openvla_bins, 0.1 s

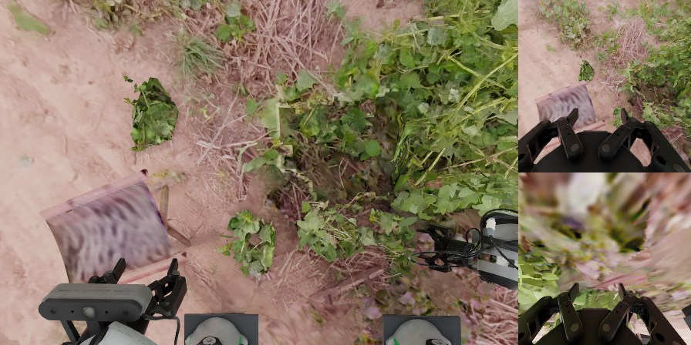R 548 243 1017, -46 -2 89, 1 100 3, 84. L -193 158 524, 1 -44 90, 100 1 -1, 89. Camera 1055, -3 -3 -100

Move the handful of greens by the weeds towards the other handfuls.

122 128 127 128 128 128 240 128 128 128 128 128 128 254
